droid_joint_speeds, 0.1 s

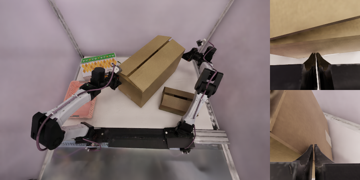R joints -26 135 105 17 -73 14, 570 -396 181, 67 74 -7, 65 -62 -43, 0. L joints -28 72 50 -6 20 9, 310 89 195, 58 -68 -45, -75 -66 3, 0. Camera -128 -5 838, 50 -1 -87, -2 -100 -1

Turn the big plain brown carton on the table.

[-0.14, -0.16, -0.24, 0.07, 0.04, -0.14, 1.00, 0.10, 0.38, 0.27, 0.10, 0.08, 0.04, 1.00]
